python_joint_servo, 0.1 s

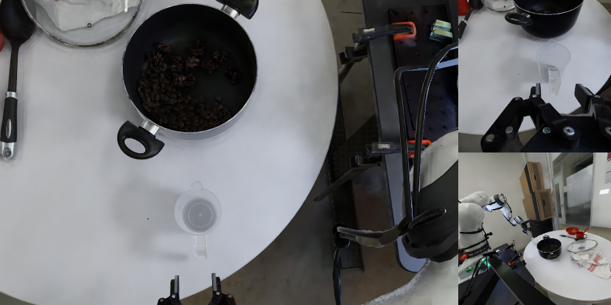R joints 51 63 -13 -78 -24 103 -31, 517 263 137, 0 -77 -64, -100 3 -4, 56. Camera 459 232 1080, -2 -18 -98, -100 9 0
arm.servo_j([0.894, 1.101, -0.229, -1.362, -0.417, 1.794, -0.547])
arm.gripper.move(0.056)

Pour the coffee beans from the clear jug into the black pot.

arm.servo_j([0.894, 1.051, -0.220, -1.387, -0.405, 1.755, -0.589])
